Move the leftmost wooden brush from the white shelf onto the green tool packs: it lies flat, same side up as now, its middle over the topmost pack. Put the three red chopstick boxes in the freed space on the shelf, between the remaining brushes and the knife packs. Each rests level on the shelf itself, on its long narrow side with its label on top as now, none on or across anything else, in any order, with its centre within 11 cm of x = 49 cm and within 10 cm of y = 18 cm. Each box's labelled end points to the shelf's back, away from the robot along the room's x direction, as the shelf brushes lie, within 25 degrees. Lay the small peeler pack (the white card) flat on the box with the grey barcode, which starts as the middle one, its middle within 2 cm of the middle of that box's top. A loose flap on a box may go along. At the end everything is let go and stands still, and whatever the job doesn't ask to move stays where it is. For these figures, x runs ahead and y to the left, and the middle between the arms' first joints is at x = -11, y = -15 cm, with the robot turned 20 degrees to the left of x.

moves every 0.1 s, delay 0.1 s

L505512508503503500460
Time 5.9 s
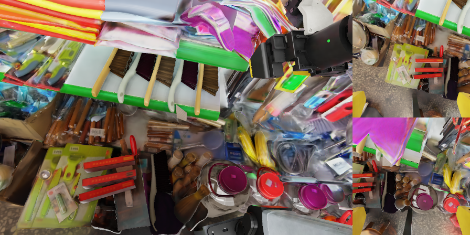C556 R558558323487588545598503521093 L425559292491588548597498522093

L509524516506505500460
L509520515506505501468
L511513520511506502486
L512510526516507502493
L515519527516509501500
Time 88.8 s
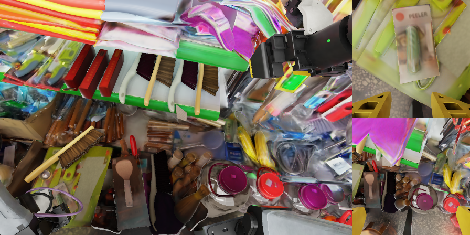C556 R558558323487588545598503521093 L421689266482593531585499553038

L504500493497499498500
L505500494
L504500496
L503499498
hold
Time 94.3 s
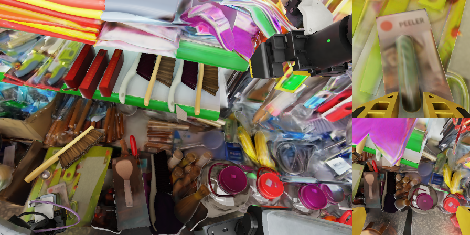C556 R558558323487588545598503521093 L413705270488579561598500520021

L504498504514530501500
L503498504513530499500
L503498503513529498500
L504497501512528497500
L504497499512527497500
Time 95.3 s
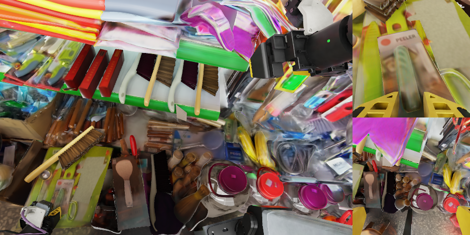C556 R558558323487588545598503521093 L412705273522557579596501472021

L502499494496502500500
L501499494496502499500
L501499494496502499500
L501499495496501499479
L501499495496501499479
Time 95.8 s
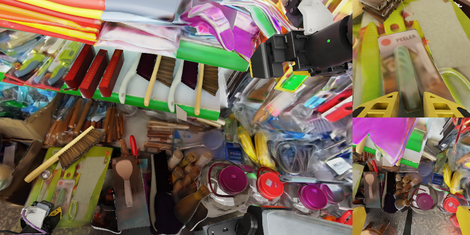C556 R558558323487588545598503521093 L412705273523557579596501471021

L501499495496501499480
L501499495496501499480
L501499495496501499480
L500499496497500499490
L501499496
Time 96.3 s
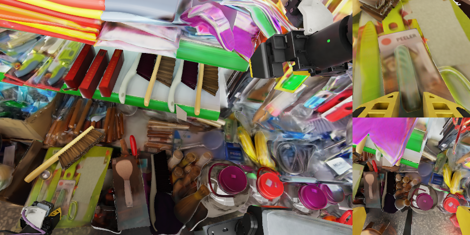C556 R558558323487588545598503521093 L412705273524558577595501469020

L501499497
L502499498
L502485502
L502471506
L502454512
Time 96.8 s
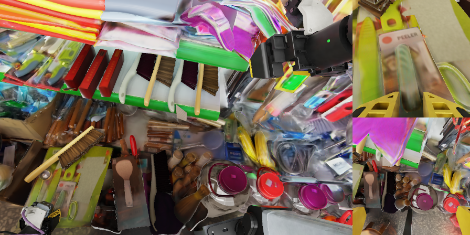C556 R558558323487588545598503521093 L413704271525562575595499470020

L497442522506499501490
L497436531510499502490
L499433536513498503490
L502432539514497502490
L503429542516496501490
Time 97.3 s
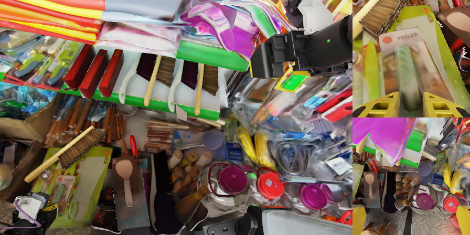C556 R558558323487588545598503521093 L418684274526565571595495471020

L502427545517496501490
L502425547518496501490
L503423548519497501490
L505422547518497501490
L506422546518497500490
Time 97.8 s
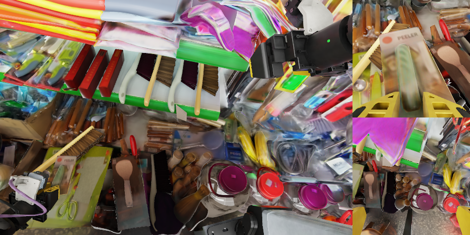C556 R558558323487588545598503521093 L423660285522561576597496475020

L508421545517498499490
L510422544516498498490
L514423541514498496490
L518427537512499494490
L521432533510499493490
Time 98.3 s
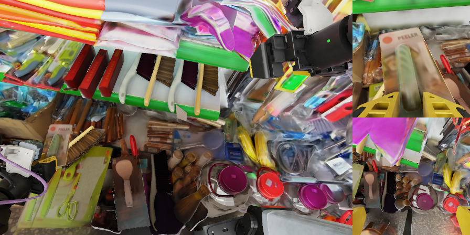C556 R558558323487588545598503521093 L428630300516550585598503480020

L520431535509499493490
L518426539510500494490
L511442531509500496490
L506461521508501497490
L504478513506502497490
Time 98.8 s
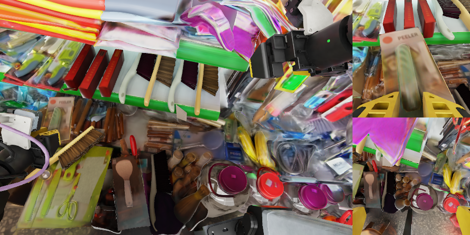C556 R558558323487588545598503521093 L433614308515547587599500484020

L505477513508504498490
L505472516511505500490
L505470517513506501490
L505470517513506502490
L505473515512506502490
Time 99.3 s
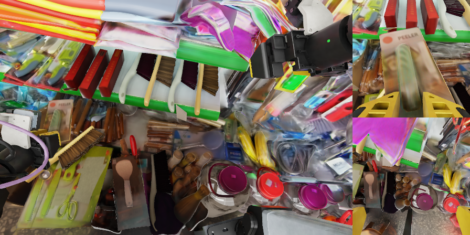C556 R558558323487588545598503521093 L433614307514549586599496486020

L504478512511505502490
L502484508508503502490
L501490505506502502490
L500495503503501502490
L499498501
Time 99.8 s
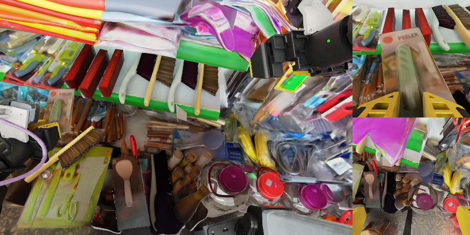C556 R558558323487588545598503521093 L434609311518541589598498481020

hold
hold
hold
hold
hold
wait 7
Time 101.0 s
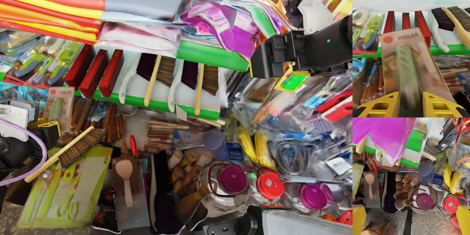C556 R558558323487588545598503521093 L434608311518540590598499481020

L501502513499502500490
L503503527499504500490
L504503540499506500490
L505500545501506501490
L503497544502506501490
L503497544502505502490
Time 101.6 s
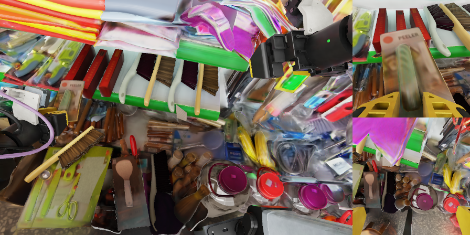C556 R558558323487588545598503521093 L435611323525543587596497473020

L504499544502505501490
L505501540501505501490
L505504540501503501490
L505504540500502501490
L505505535
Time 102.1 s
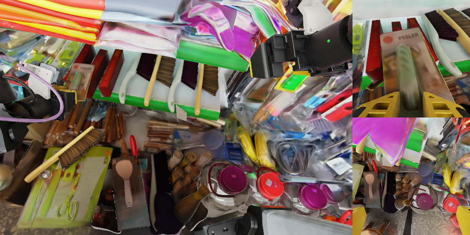C556 R558558323487588545598503521093 L437610340531542585594499466020

L504507536
L503510534
L503512531497498499490
L503514526496498498490
L502514521496497498490
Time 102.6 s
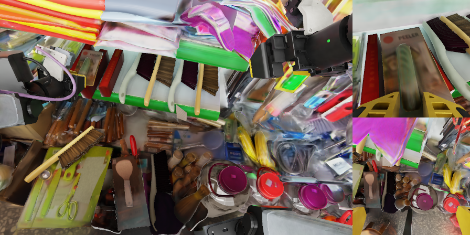C556 R558558323487588545598503521093 L439610356533540586593502463020

L501514519495497498490
L501514515495497498490
L500513510495497498490
L500514508495497498490
L500515507495497498490
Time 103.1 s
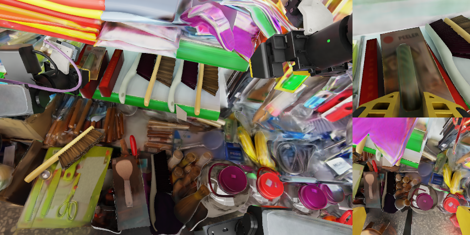C556 R558558323487588545598503521093 L439612363533540586593502463020

L501516508495497498490
L501516507496497498490
L501516507496497498490
L501514506496498498490
L500510505497498498490
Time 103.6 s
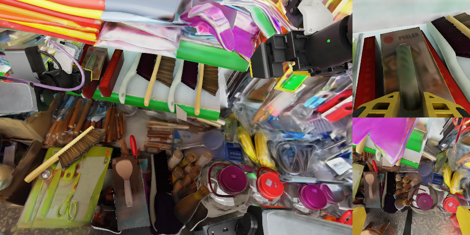C556 R558558323487588545598503521093 L440614365533541585593502463020

L500508503497498498490
L500508501497498498490
L500509501497498498490
L500509501497498498490
L500508501497498498490
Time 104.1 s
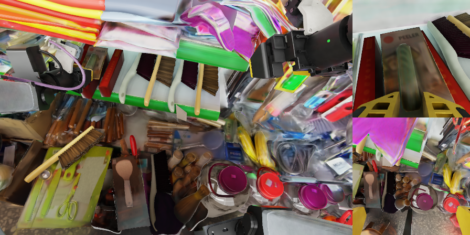C556 R558558323487588545598503521093 L440615366533541585593501464020

L500505500498498499490
L500502500
hold
hold
hold
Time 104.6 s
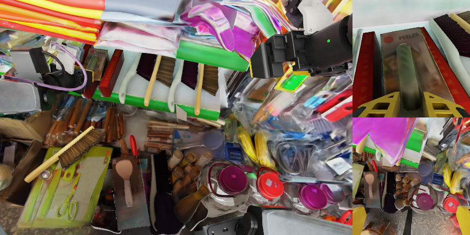C556 R558558323487588545598503521093 L440616366532542585594499466020

hold
L500500499500500500525
L500500499500500500525
L500500499500500500520
hold
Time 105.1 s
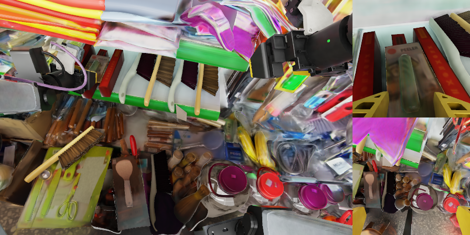C556 R558558323487588545598503521093 L440616366531542585594499466043

hold
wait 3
L498498489
L497496479
L496493466
L495480462
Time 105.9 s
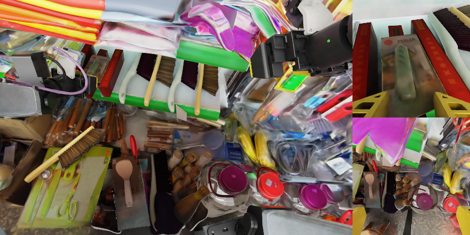C556 R558558323487588545598503521093 L440619362532545584594497466043

L491477458503501500500
L489475457504501501500
L492474461506503501500
L495475460506504501500
L496477460505504501500
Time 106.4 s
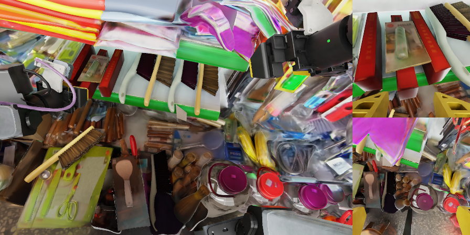C556 R558558323487588545598503521093 L437615345530546584595496469043

L496479460505504501500
L498481471505504501500
L500486474503504501500
L501490476502504500500
L501492474501504500500
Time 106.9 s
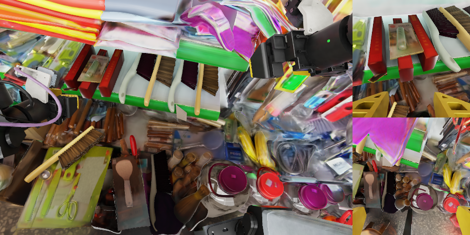C556 R558558323487588545598503521093 L436610334529543585595498468043

L501491476501504500500
L502492479501504500500
L502493482501504500500
L502495483501504500500
L502495483501504500500
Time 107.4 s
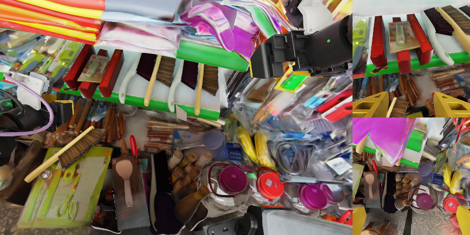C556 R558558323487588545598503521093 L435609329529543585595499468043

L502495482501503499500
L503494484501503499500
L503495487501503499500
L503496490501504500500
L503497491501503500500
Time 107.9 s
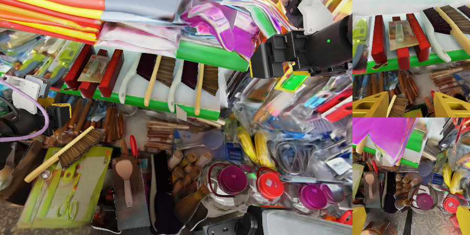C556 R558558323487588545598503521093 L435608326530543585595499468043

L503497491501503500500
L503497492501503500500
L502496494
L502498497
L502500498
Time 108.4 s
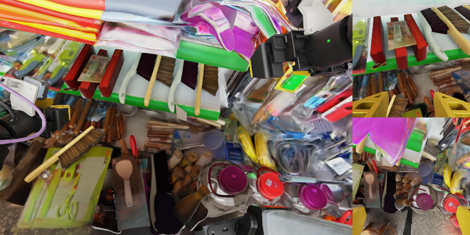C556 R558558323487588545598503521093 L435607324531542585594499466043

hold
hold
hold
hold
hold
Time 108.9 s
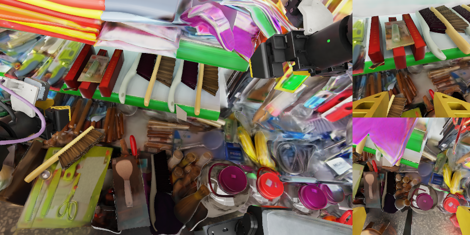C556 R558558323487588545598503521093 L435607324532542585594499465043

hold
hold
hold
hold
hold
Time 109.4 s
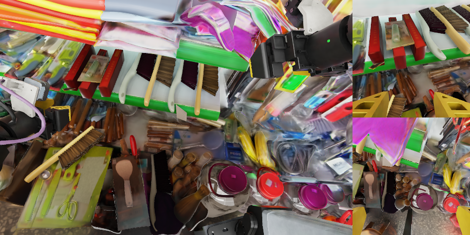C556 R558558323487588545598503521093 L435607324532542585594499465043

hold
hold
hold
hold
hold
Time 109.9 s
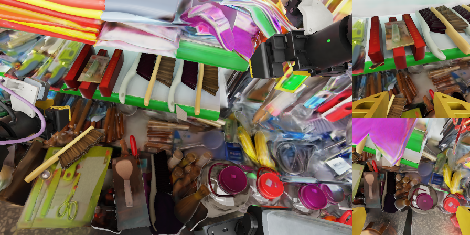C556 R558558323487588545598503521093 L435607324532542585594499465043

done
